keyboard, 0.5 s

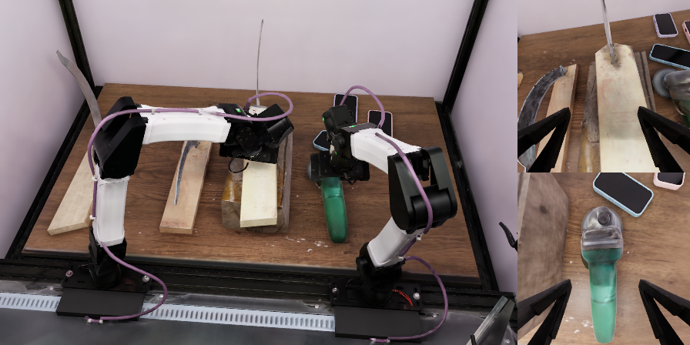R 195 936 940, 0 89 46, 100 0 1, 88. L -22 875 977, -1 70 72, 99 11 -9, 87. Camera 1045, 0 70 71, 100 0 0

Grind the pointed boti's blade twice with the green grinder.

L> d24 f6 s5 q1 j2
